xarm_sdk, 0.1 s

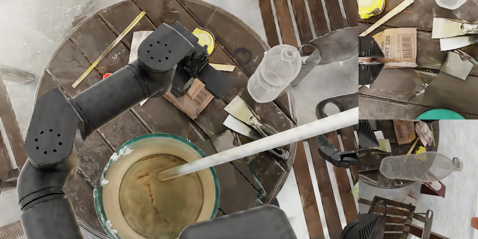R 266 -346 223, 78 19 -60, 26 -96 3, 108. L 445 -29 125, -2 4 -100, -57 82 5, 9. Camera 161 52 1250, 18 -5 -98, -25 -97 0
right.set_servo_cartesian([265.5, -346.4, 223.3, 176.8, -53.3, 17.9])
right.set_gripper_position(850)
left.set_servo_cartesian([444.5, -28.7, 124.9, 177.4, 0.2, -145.3])
left.set_gripper_position(68)

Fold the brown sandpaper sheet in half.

left.set_servo_cartesian([453.9, -45.5, 109.2, 178.5, -0.2, -145.6])
left.set_gripper_position(0)
